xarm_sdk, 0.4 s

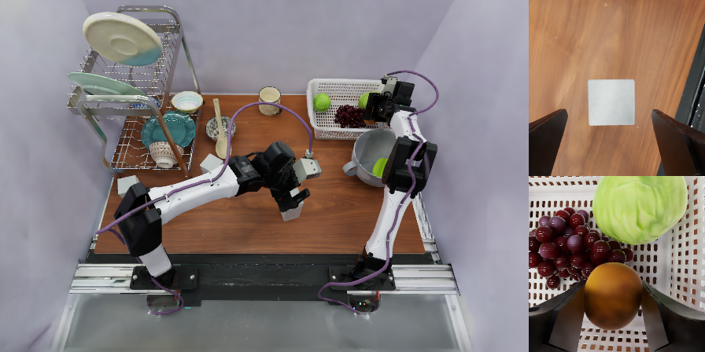R 604 -421 87, 76 8 -64, 1 -99 -10, 53. L 225 -82 171, 20 -66 -72, -96 -29 0, 86. Camera -160 5 965, 48 -1 -88, 0 -100 1
right.set_servo_cartesian([603.7, -421.1, 86.7, -171.0, -49.3, -6.0])
right.set_gripper_position(526)
left.set_servo_cartesian([225.5, -82.4, 171.2, -179.9, -43.8, -73.4])
left.set_gripper_position(850)

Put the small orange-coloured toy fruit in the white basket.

right.set_servo_cartesian([604.0, -421.5, 78.0, -171.4, -49.2, -5.8])
right.set_gripper_position(715)
left.set_servo_cartesian([225.5, -82.4, 171.1, -179.9, -43.8, -73.4])
